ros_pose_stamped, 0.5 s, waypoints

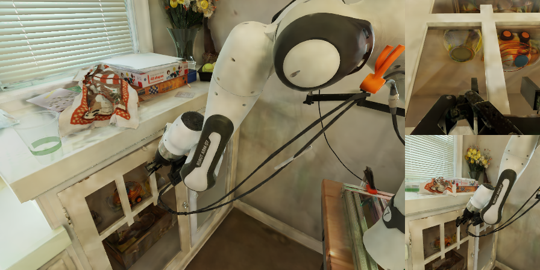R 727 -55 184, 58 -17 -80, 28 96 0, 56. Camera 305 474 720, 34 -79 -51, -92 -39 0
pose: {position: {x: 0.7272, y: -0.0547, z: 0.1837}, orientation: {x: 0.132, y: 0.939, z: -0.046, w: 0.315}}
gripper: {position: 0.0562}

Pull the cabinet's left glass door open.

pose: {position: {x: 0.7378, y: -0.0577, z: 0.1820}, orientation: {x: 0.133, y: 0.936, z: -0.044, w: 0.323}}
gripper: {position: 0.0559}
